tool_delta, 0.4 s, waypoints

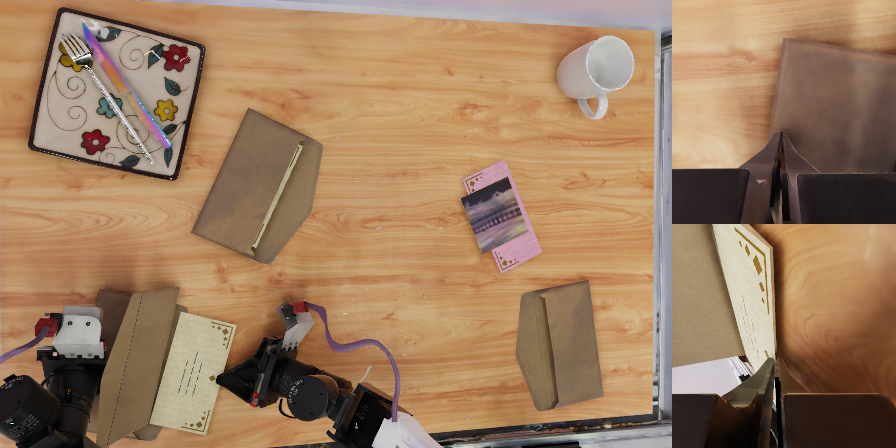R -17 845 -259, -81 54 24, 52 84 -15, 3. L -210 830 -190, 0 80 61, 99 6 -8, 0. Camera 857, 18 98 -3, 98 -18 0

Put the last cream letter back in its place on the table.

R496465451484489493497 L487516501493495497500
